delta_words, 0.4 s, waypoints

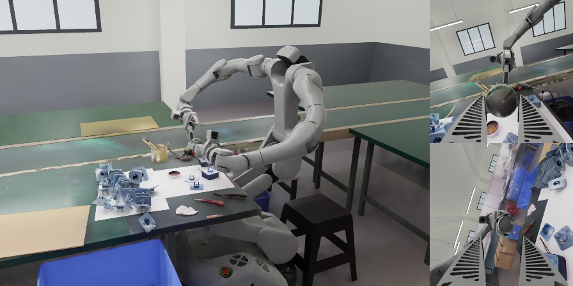R -103 605 1827, 22 10 -97, -31 95 2, 80. L -83 628 1687, -35 17 92, 92 25 30, 67. Camera 827, 0 34 94, 100 0 0

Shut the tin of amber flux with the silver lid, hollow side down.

R left 1 down 7 away 6 tipaway 1 tipright 1 open 1 L left 32 down 36 tipnear 14 tipright 10 close 5
